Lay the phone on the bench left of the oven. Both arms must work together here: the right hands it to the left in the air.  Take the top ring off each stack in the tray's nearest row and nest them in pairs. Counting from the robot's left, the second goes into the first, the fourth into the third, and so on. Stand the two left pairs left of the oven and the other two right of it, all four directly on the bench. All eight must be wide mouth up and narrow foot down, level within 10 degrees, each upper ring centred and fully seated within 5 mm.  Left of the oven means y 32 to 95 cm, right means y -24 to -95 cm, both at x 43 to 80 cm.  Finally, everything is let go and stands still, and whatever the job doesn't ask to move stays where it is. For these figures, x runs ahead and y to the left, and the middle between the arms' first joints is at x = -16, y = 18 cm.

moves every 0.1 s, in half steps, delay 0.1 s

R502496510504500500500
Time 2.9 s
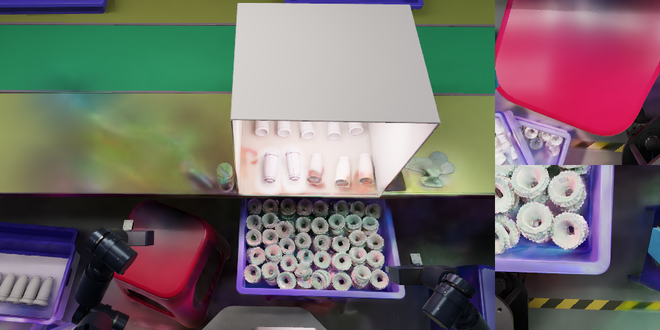C564 R623796305499595531600500502091e656776253 L410797327499596529600500503091e390776267

R501492522509498500500
R503482547518496501500e536480493
R508474567525496502500e542478486
R514466590534496502500
R514462610541496504500
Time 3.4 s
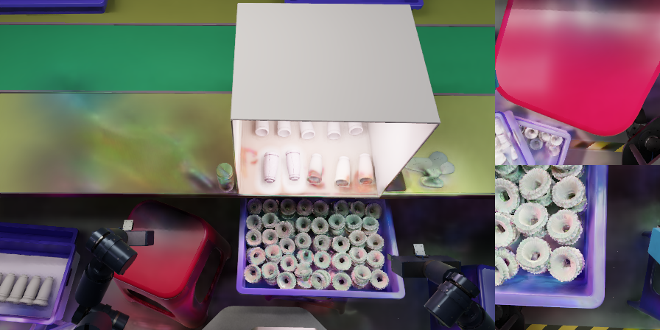C564 R625793315498591542600501503091e661773251 L410797327499596529600500503091e390776267

R515466616545496502500
R512470620547496501500
R506482618545496502500
R503490615545496502500
R497500597538496501500
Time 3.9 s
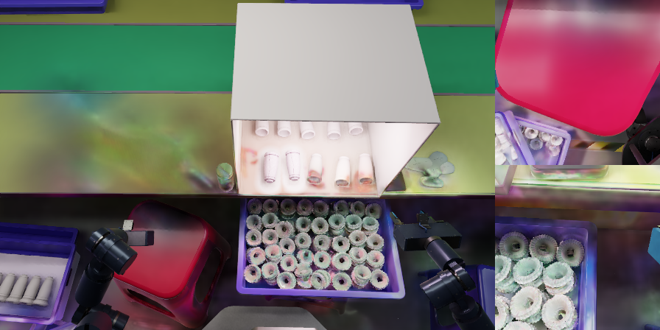C564 R629784351494562578600501507091e663775241 L410797327499596529600500503091e390776267

R493508578529496500500e490508487
R492506552520498500500e500500496
R493504529511498500500
R492502512504498500500
R495500502
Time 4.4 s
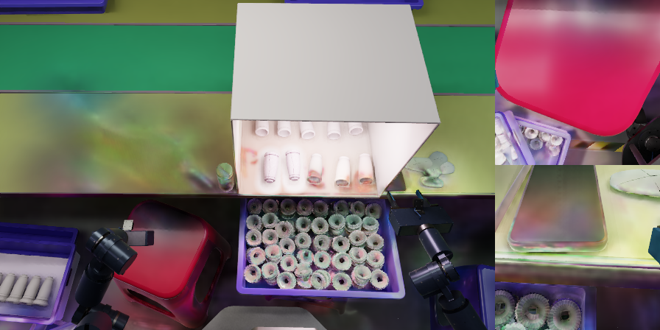C564 R630785366493545589600500508091e660778238 L410797327499596529600500503091e390776267

R494498501
R493498499
R495498498
R493498499
R496498500
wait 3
R497502508502496499500
R493506514502494499500
R491512524500494500500
R489514535500494500500e512486527
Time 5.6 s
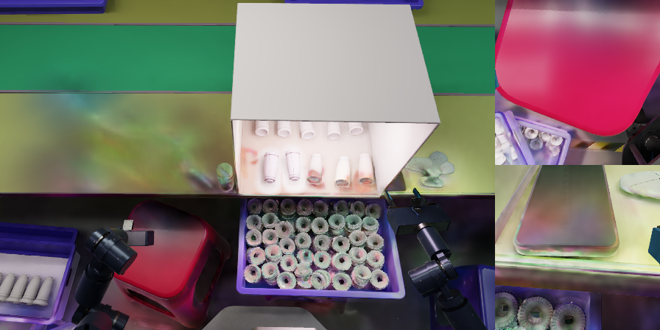C564 R628787369490544589599500511091e660777239 L410797327499596529600500503091e390776267

R492514532e511486524
R497512523
R498512516
R499510512
R497508508
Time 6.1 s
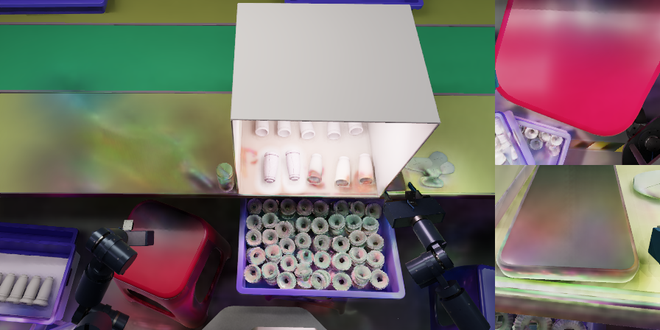C564 R627790375488544589599500513091e661776243 L410797327499596529600500503091e390776267

R499508507
R500506504500500500460
R500502500500500500460e509494500
R500500500500500500460e509494500
R502500499500500500460
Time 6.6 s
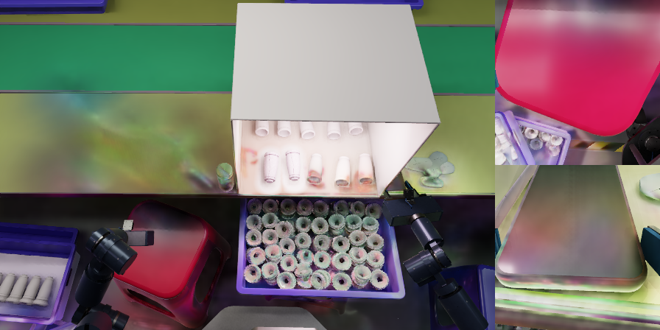C564 R626791377488543589599500514080e661775245 L410797327499596529600500503091e390776267

R500500500500500500460
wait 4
R503490497 L509498500498506501500
R505478491 L517494499498512501500
R511470480 L537486499494524501500
R512464468 L556482497491534500500e485466540
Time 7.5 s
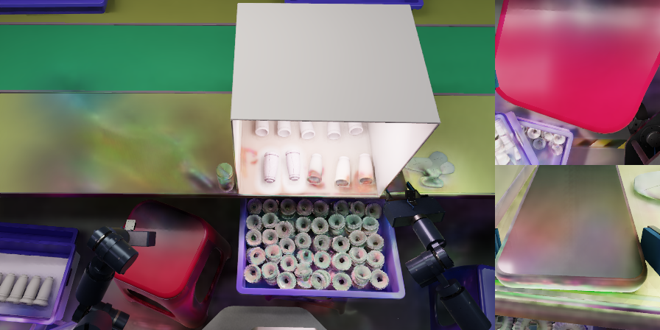C564 R627789375488545589599500514080e663774243 L413797327501596527600500495091e390775270

R515476441 L575476497491548500500e481454550
R519492415 L586470497489560500500
R524498391 L592466496490562498500
R525498375 L597466496491562495500e508444558
R524498371 L597466496494562492500e500438555
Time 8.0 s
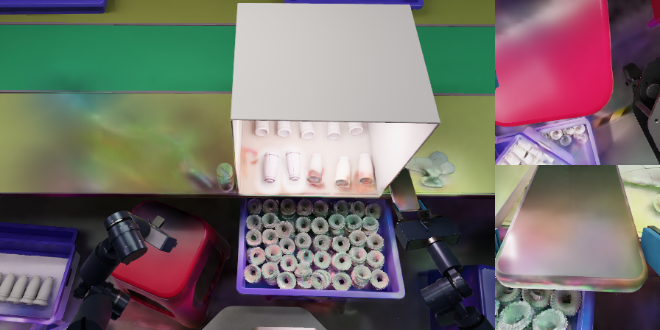C564 R631784357488544589599500514080e669772227 L432791326511598516588498452091e392766282

R521500370 L595466497496562491500
R474504387495488498490 L595466497498562490500
R429510405489478496490 L597466496499562487500e532450543
R396510439489472496490 L599468495500560485500e534454537
R375510466489470496490 L598470498502560484500
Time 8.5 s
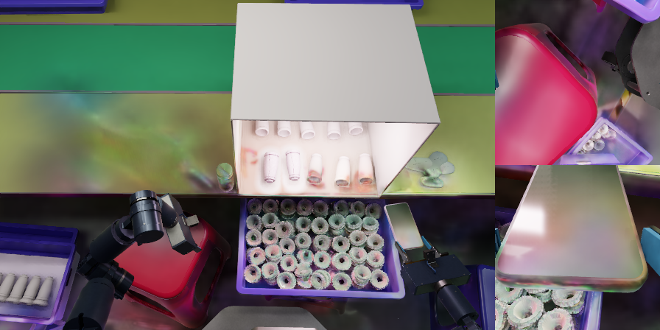C564 R624785324479549585597499524080e672761198 L461781324526597498537488408091e399751296

R372508474492468497490 L600476497503560481500
R373506476495466498490 L599478495504560480500
R371506476496466500490e499524586 L597484496505558478500
R370504479498466501490e489528593 L598488498507554477500
R372502483501468502490 L582492498506544480500
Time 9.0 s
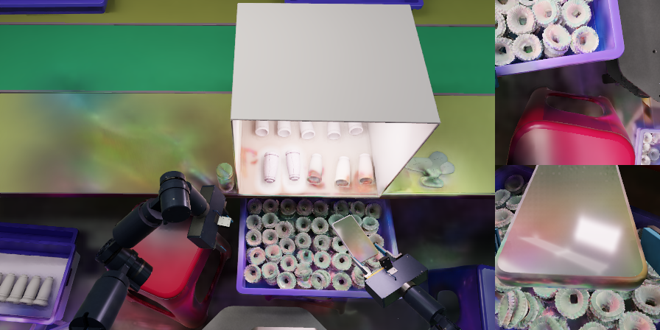C564 R589788316455555571584500553080e673766217 L488776324539591483477492403091e413744302

R370500484502468504490 L569496498505536482500
R366500485502466505490e465524592 L543500498506524489500
R366498485505466506490e464516597 L526500499503512492500
R372498487507468506490 L513500501501506497500
R375496490508470508490
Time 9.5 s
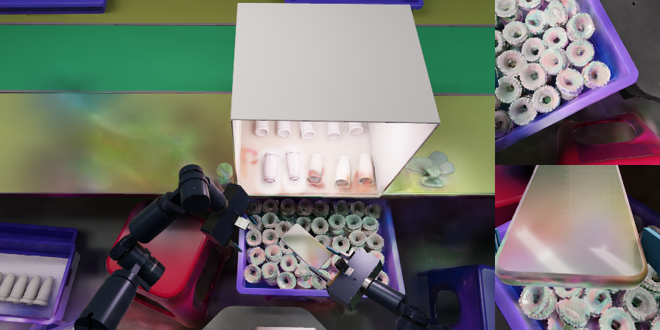C564 R553789311434552554564501577080e664773240 L502776323544587477453500412091e422742303

R396496492506476508490
R416494494506480508490e477490565
R446496496504486505490e494480555
R470496500505492502490
R483500497
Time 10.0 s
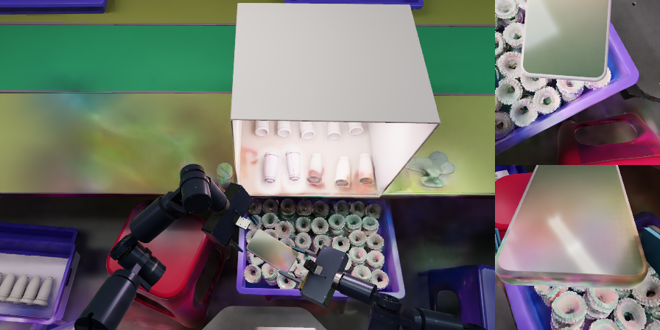C564 R531788309422545543548501588080e655774255 L502775323544587477453500412091e422741303

R495498498e502494510
Re506492508
hold
hold
hold
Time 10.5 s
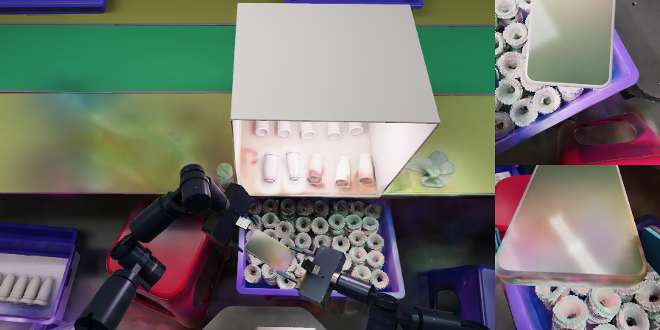C564 R529789310421545542547500588080e655773257 L502775323544587477453500412091e422741303

L504508498
L508516499499504498500
L515524500499506498500
L520532500499506498500
L519532498499506498500
L516528497499504498500
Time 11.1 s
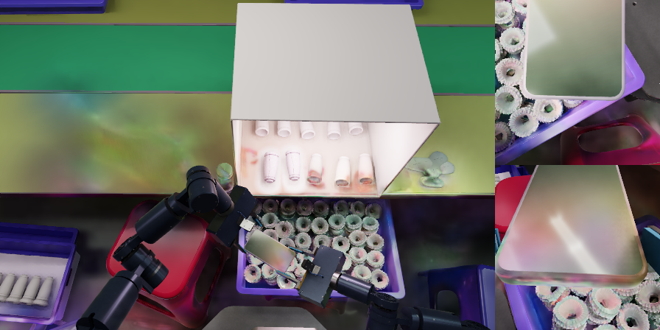C564 R529788309421544542547500588080e655773257 L505781323544586474449500414091e424743302

L513524494
L510522493
L510520493
L511520495
L511518495
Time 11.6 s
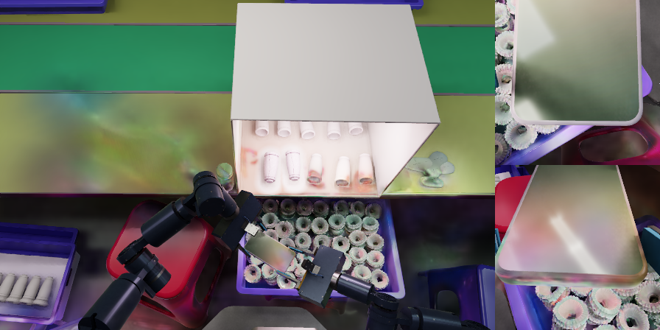C564 R529788309421544542547500588080e655773257 L509787322544586473448500415091e426746300

L508516494
L505508496500502500460
L502502499500502500460
L500500500500500500460
L500500500500500500460
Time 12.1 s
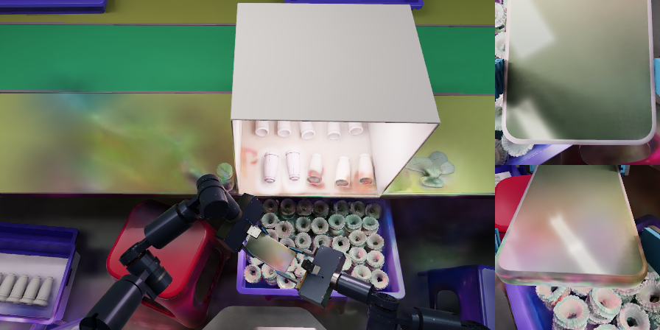C564 R529789309421544542547500588080e655773257 L510790321544586473448500415079e427747300

L500500500500500500460
hold
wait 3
R500500500500500500514
R500500500500500500513
R500500500500500500507
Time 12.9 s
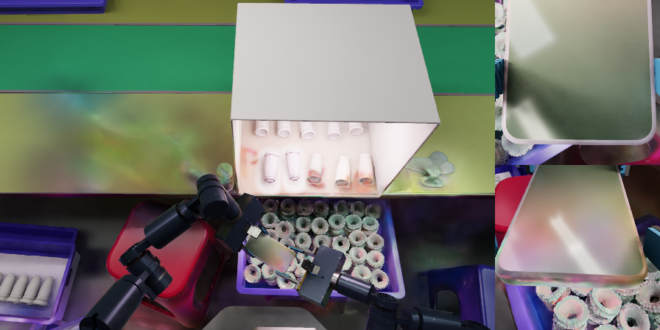C564 R529788309421544542547500588089e655773257 L510790321544586473448500415079e427747300

hold
hold
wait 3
R511500495 L487498501
R522500490 L476498504
R541506479498500495500 L449496509
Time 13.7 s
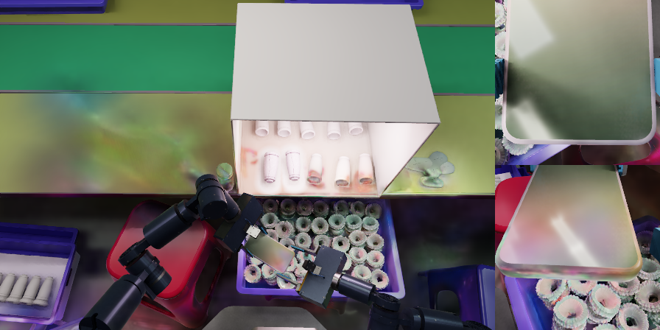C564 R530788309421544542547500588093e656772257 L509790321544586473448501415079e425748300

R559510471495502489500e552466488 L427492513
R547520483489504474490e516468537 L404490516501494502490
R531530497485506461490 L390488518500488504490
R521526502487508460490 L378486521500476509490
R517526503486506458492 L371484525501466513490
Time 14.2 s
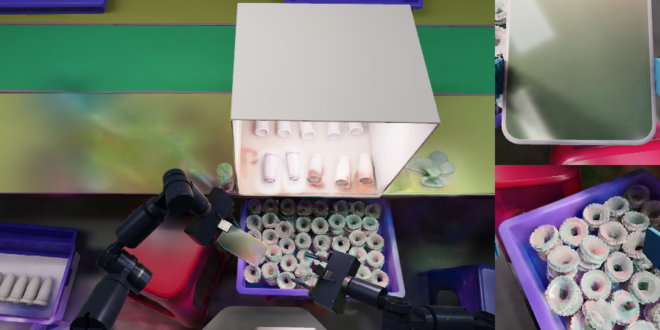C564 R541792305432561541550498587084e659767262 L488787325544586475451500413079e411749299

R515528504486506458490 L369484526501460513490
R514526502486508458492 L370482523501456513490e423508471
R513526501486508458491 L370484527503456512490e429506468
R514526502486506458492e404480545 L373486535502454510490
R516528502486508458490e404486530 L374488547503452507490
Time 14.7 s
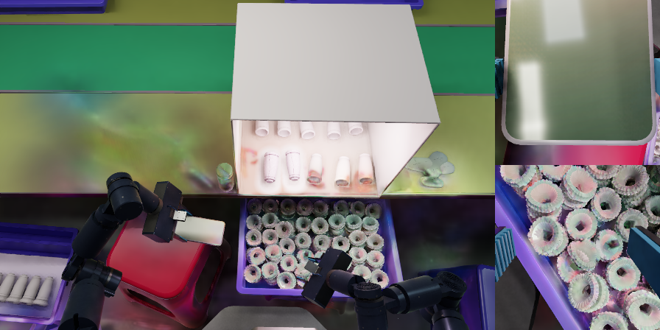C564 R547801305469590532554489583065e634759286 L450782332540592495493498400079e387750292

R514528498486508458491 L378490556504450505490
R515530500486508458490 L387496570503450503490
R516532502488508457492 L394500580503452503490
R518536501488508459490e414502490 L402502590504452500490
R520542500488508459491e417510480 L411504599507452497490
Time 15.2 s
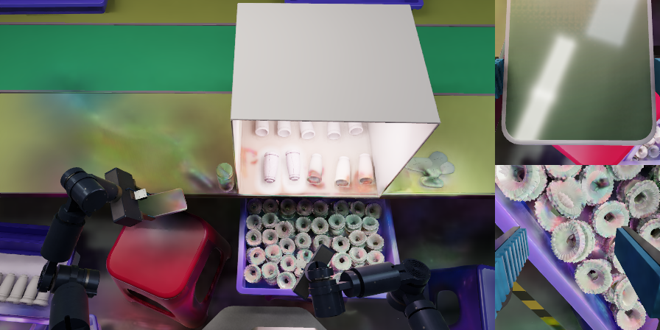C564 R552810306510597520555477581047e610754292 L419781351534593515539501408079e375747286

R521554497488510457490 L414504602506454495490
R522562501489510457492 L415506604506454495490
R522568501492506468494 L420506601508456492490
R521570502495504478495 L423506598509458490490
R513550501497502488500 L436502581507464490490
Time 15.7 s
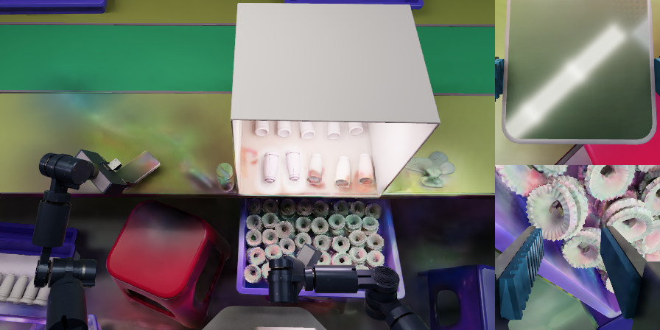C564 R558826307545589509550466579033e591755287 L395783379528589535575502434079e374741289

R504530500 L449500567506472493490
R502514499 L468498545505482496490
R501504497 L481498526503490497490
L490500513
L497500503
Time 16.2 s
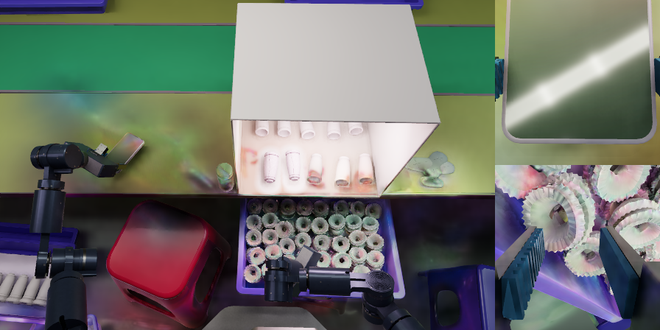C564 R559832306548588508550465580032e589756285 L384783392525587543587500450079e377735293

hold
hold
R507510501498502496500 L502508499
R512520503498502495500 L502518499502500499490
R519528503496504495500 L500524500
R520532500496504495500 L500526500502498499490
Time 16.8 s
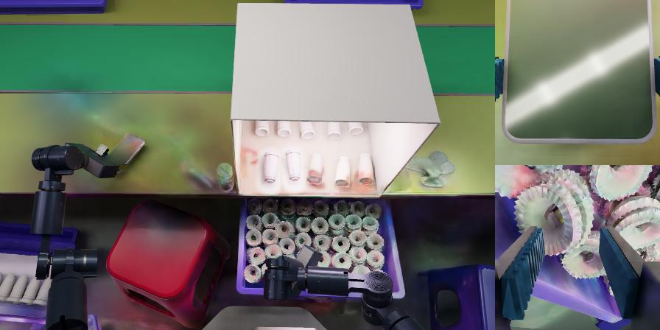C564 R562835307550586506550465579032e588757284 L384786392525586544587500450079e377736292

R517526499 L500520500
R513520501499500498500 L499516498
R512518501 L498512501
R511518500e502496505 L500510500
R509516500e503494507 L500506500
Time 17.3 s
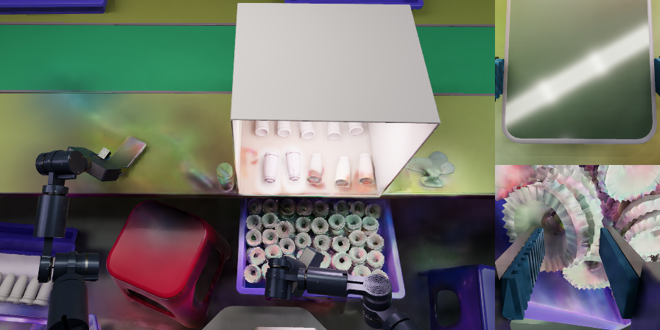C564 R565842307552585504550465579032e588758283 L384790392525586545587500451079e377739291

R510514502
R504508500500500500468
R502502499500500500468
R499500498498500501485
R498498501498500501486
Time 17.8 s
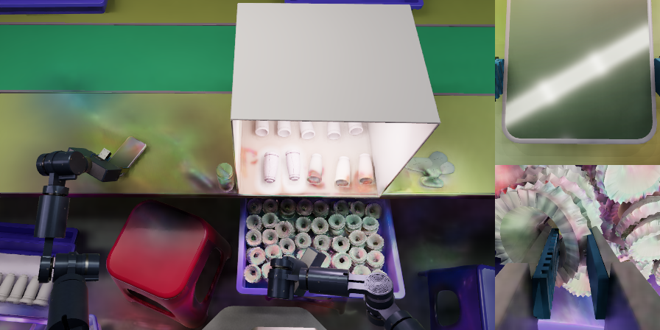C564 R567843308552585505550465579015e589758284 L384791392525586545587500451079e377739291

R499500498498500501486
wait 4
L500502500
hold
L500504500
L500506500
L500506500
hold
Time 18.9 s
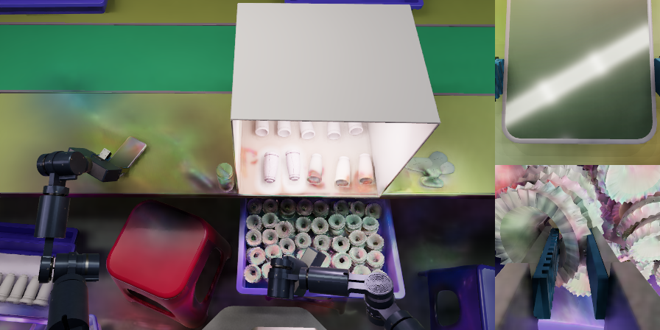C564 R567843308552585504550465579015e589758284 L384791392525586545587500451079e377740291

L499504498
L500504500
L500506500
L500506500
L500506500
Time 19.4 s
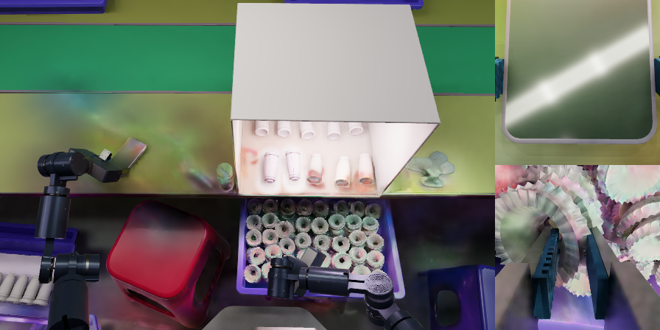C564 R567843308552585504550465579015e589758284 L384793392525586545587500451079e377740291

L500506500
L500504500
L499504498
L500506500
L500506500
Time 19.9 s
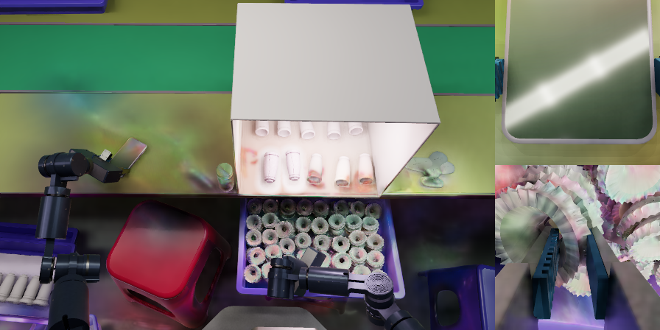C564 R567843308552585504550465579015e589758284 L385793392525585545587500451079e377740291

L500500500
hold
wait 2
R496490502 L500500500500500500514
R492482501 L500500500500500500513
R486468502 L500500500500500500508
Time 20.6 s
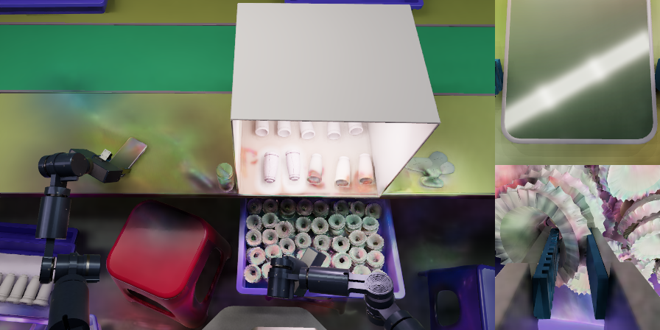C564 R567843307552585504550466579015e590757284 L384793393525585546587500451088e377741290

R482454504502500499490
R504432509513514505490 L498490495
R524416514525528511490 L493480490
R554408524533540516490 L491466475
R573402526540550521490 L491456465497498499500
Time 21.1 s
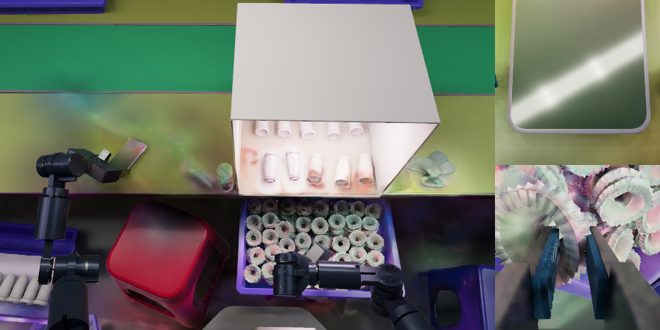C564 R568825309548588507564459565015e598754289 L384790391525585546587501451092e376741289

R585406534540554526490e613514507 L500466436492488497483
R589410542538554527490e607512498 L514476413489482494483
R591418547536556528490 L521480390487480495478
R593424552535556530490 L523476376484476494481
R596430558534556531490 L536484374482472493478
